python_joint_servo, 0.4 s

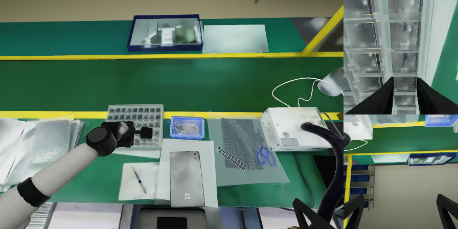R joints 52 71 127 -141 5 -67 -68, 279 -262 380, 79 -3 -61, 5 100 1, 89. L joints -42 38 -53 -93 -25 39 -74, 494 171 47, 0 -1 -100, -100 -1 0, 27. Camera 298 -26 652, 47 3 -88, 1 -100 -3
right.servo_j([0.905, 1.234, 2.213, -2.468, 0.085, -1.163, -1.195])
right.gripper.move(0.089)
left.servo_j([-0.732, 0.662, -0.924, -1.618, -0.445, 0.677, -1.295])
left.gripper.move(0.027)

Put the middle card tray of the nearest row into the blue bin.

left.servo_j([-0.730, 0.655, -0.929, -1.609, -0.452, 0.678, -1.297])
left.gripper.move(0.020)
